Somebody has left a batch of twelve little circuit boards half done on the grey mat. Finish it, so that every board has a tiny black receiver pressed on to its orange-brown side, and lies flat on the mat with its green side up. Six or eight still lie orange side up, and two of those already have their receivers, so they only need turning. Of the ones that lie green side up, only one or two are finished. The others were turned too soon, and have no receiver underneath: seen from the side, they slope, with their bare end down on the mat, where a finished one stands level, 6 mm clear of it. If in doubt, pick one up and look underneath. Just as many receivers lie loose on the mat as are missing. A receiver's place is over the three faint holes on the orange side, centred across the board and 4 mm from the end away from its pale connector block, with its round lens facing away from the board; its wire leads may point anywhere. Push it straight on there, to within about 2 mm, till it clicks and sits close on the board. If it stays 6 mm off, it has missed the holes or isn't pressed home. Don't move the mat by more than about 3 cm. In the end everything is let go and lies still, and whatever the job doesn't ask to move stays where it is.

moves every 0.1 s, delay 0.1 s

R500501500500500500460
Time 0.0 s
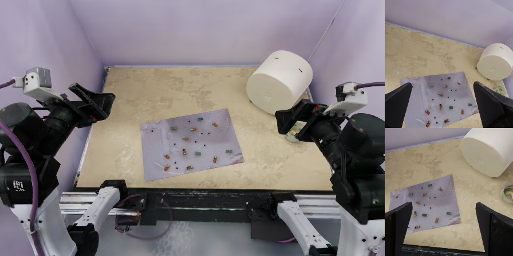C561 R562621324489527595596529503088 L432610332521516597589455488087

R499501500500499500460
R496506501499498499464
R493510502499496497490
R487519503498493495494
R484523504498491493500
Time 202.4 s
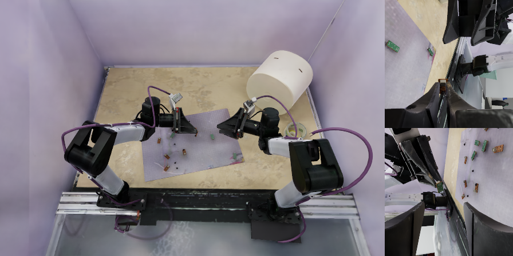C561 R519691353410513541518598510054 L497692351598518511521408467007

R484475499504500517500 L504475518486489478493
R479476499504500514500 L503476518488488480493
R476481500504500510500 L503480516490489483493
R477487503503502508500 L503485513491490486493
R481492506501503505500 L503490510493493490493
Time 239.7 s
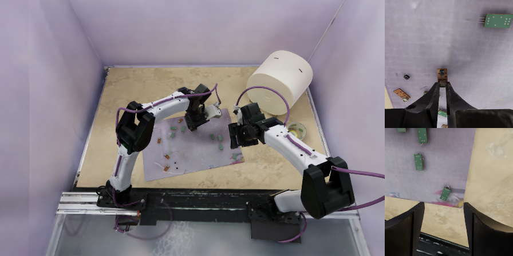C561 R539709341472590534595521524054 L493721367523597504528497404007

R477478510501501525500 L502465495490489482494
R476477510501500526500 L503463494488487478494
R476477510501500526500 L505462492487486476494
R477477509500500526500 L506466489486486475494
R478479508499500526500 L507471486484486475494
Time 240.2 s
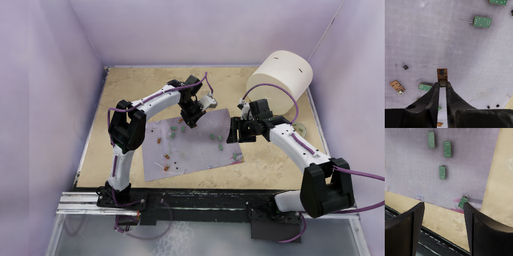C561 R533703345451580536587544521054 L492712367541591496539478411007

R477480506499500527500 L509473486484486474494
R478481506499500527500 L510471489485486473494
R478481506498500527500 L511469490485486472494
R478480508499500527500 L511467492486486471494
R478479509499499527500 L512466493487487470494
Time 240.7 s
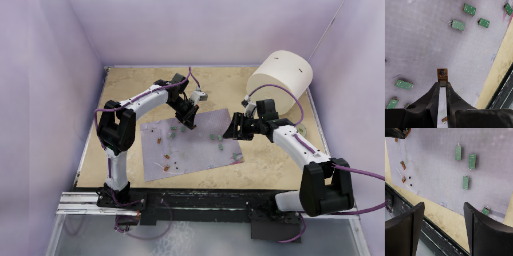C561 R528698348433564538573566518054 L492707362563577488546451426007

R478481509499499526500 L512466493487487470494
R479482509498499526500 L512465493487487470494
R479481509498499526500 L512464494487487470494
R480480509499499526500 L511463495488487470494
R481479510499499527500 L511462496488487470494
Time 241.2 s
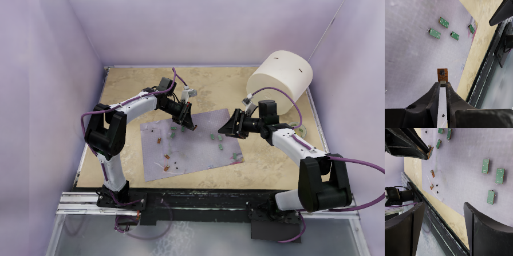C561 R522695351419544539553583515054 L494702358583555490542427446007

R481478510500499527500 L510462496489488470494
R482476510500499526500 L509461497489488470494
R482475510501499526500 L508460497490488470494
R482473509502499526500 L507458498491488470494
R482474508503499524500 L507457498492489471494
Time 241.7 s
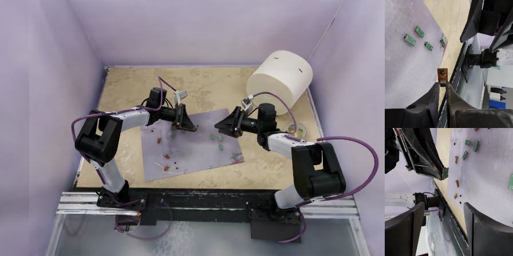C561 R517691355412522542529595511054 L496698355595531499529409471007

R482475506503498523500 L506455498494489472494
R482474504504498520500 L506456498496490474494
R484476504504498518500 L505462496497491477494
R485480502504499514500 L506470498498492482494
R487484503503500511500 L506479498498493486494
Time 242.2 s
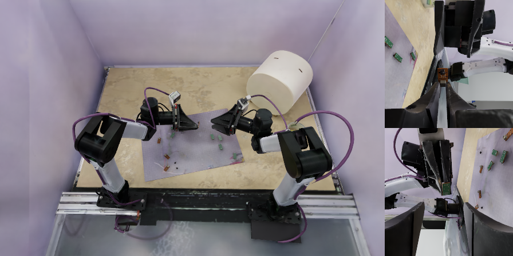C561 R511687357409502541507599511054 L498688354599506509508402484007

R487488503503500507500 L506486498499495490493
R488492503502501505500 L504490499500496492493
R488495505502501503500 L502495500500497495493
R488496506 L501498499500498496493
R488497507 L500500499500498498493
